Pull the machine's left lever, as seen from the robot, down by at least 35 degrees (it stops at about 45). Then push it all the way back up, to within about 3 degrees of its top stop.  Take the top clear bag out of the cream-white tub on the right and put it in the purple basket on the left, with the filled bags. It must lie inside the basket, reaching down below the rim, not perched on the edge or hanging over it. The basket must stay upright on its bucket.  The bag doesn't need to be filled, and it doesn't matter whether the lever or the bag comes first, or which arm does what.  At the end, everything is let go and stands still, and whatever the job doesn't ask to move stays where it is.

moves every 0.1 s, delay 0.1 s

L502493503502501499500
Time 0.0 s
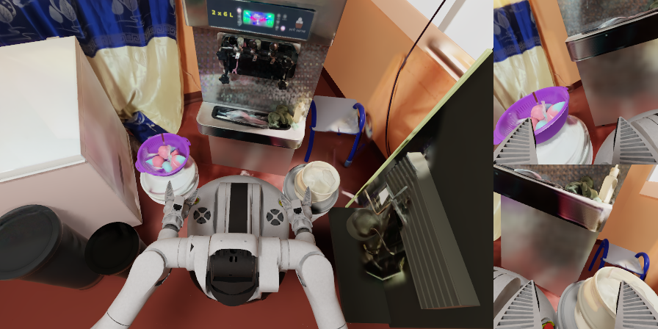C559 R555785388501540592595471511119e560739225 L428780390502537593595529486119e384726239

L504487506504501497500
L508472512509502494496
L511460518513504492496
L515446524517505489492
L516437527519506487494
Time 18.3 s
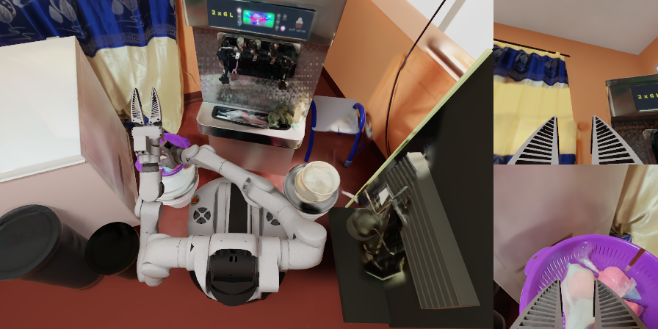C559 R386800438432564536546500589048e506740353 L412664423494442582600500507050e398774296

R502525500
R500521498
R499517498
R499514498
R499508498
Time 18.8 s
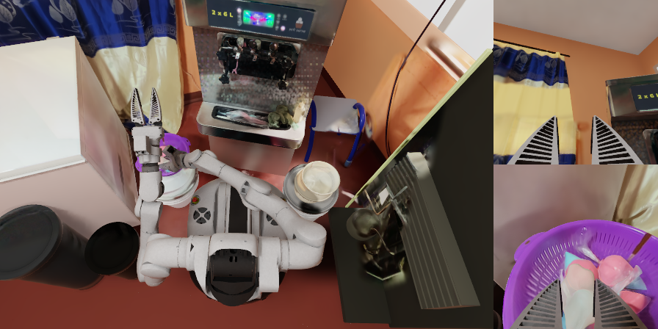C559 R387809438432564536546500589048e505741351 L412664423494442582600500507050e398774296

R499503497
R500502498
R500502498
R502503500
R502503500
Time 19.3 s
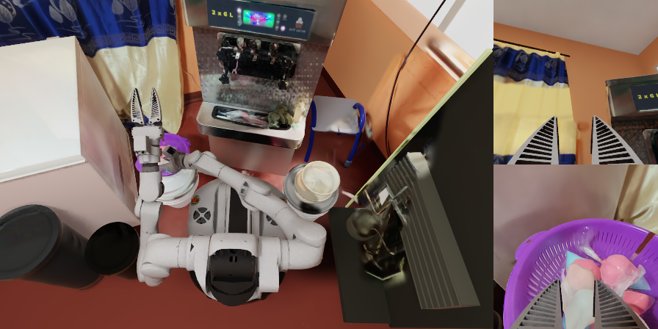C559 R386810438431564535546500589048e504741350 L412664423494442582600500507050e398774296

R502502500
R501502500
hold
hold
R499499499
hold
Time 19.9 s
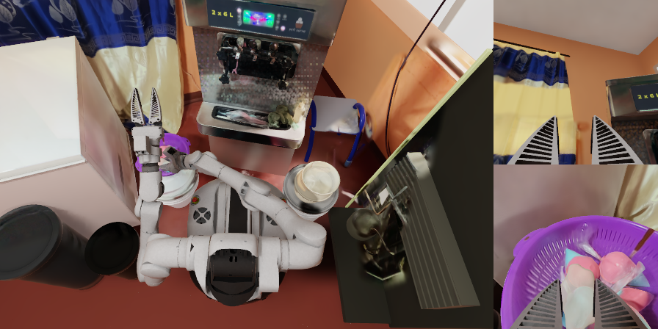C559 R386811438432564535546500589048e504741350 L412664423494442582600500507050e398774296

hold
hold
hold
R501500500500500499519
R500500500500500500519
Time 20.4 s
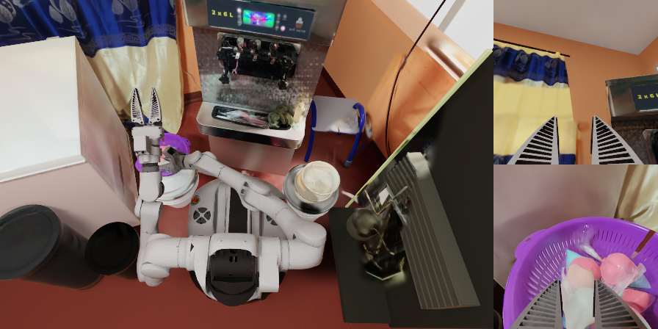C559 R387811437432564535546500589048e504741350 L412664423494442582600500507050e398774296

R499499500500500500518
hold
hold
R499498500
hold
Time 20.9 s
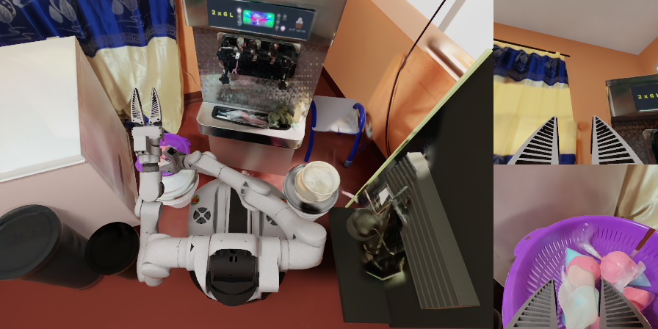C559 R387811437432564535546500589065e505742351 L412664423494442582600500507050e398774296

R501495500
R503490499
R509479497
R514471495
R516469495
R516469495
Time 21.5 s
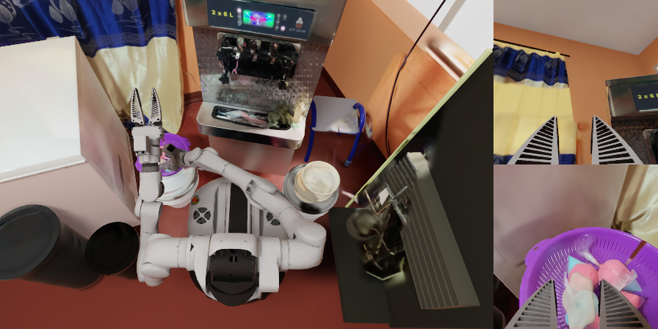C559 R390799435432564535546500589065e511744354 L412664423494442582600500507050e398774296

R512477496
R509486497
R505495499e507498506
R502500500e505498504
R502500503
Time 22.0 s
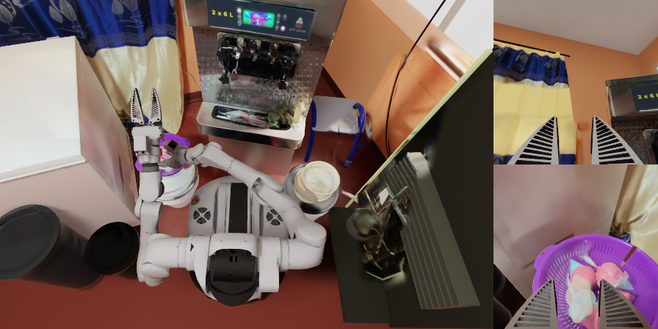C559 R393792433432564535546500589065e516744357 L412664423494442582600500507050e398774296

R502500502
hold
hold
hold
hold
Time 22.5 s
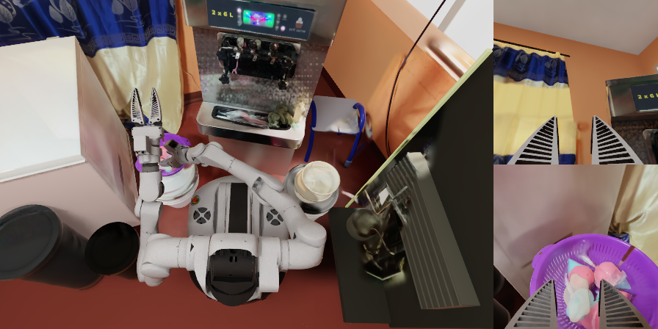C559 R393792434432564535546500589065e516744357 L412664423494442582600500507050e398774296

hold
hold
hold
hold
hold
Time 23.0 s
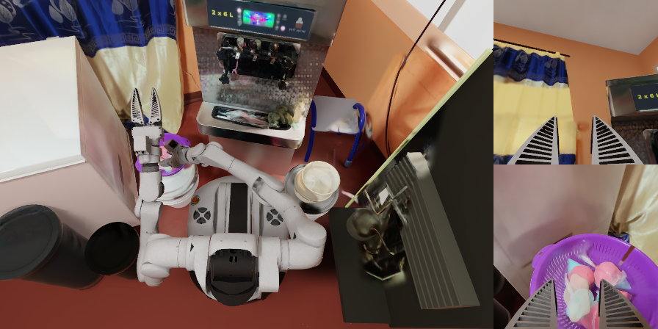C559 R393792434432564535546500589065e516744357 L412664423494442582600500507050e398774296

hold
hold
hold
hold
hold
